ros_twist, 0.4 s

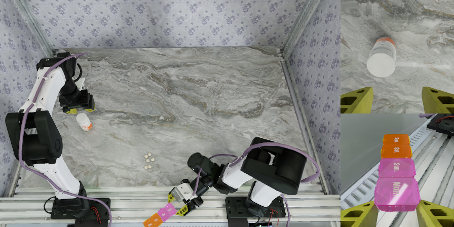R 0 -24 33, -52 75 -42, 82 57 0, 38. L 330 318 137, -1 -4 -100, 11 -99 4, 47. Camera -164 -15 963, 50 0 -87, -1 -100 -1

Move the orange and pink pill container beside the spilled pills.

right_twist: {linear: {x: 0.239, y: 0.002, z: 0.011}, angular: {x: 0.01, y: -0.01, z: -1.01}}
right_gripper: {position: 0.000}
left_twist: {linear: {x: -0.004, y: -0.245, z: -0.021}, angular: {x: -0.61, y: 0.06, z: 0.81}}
left_gripper: {position: 0.046}
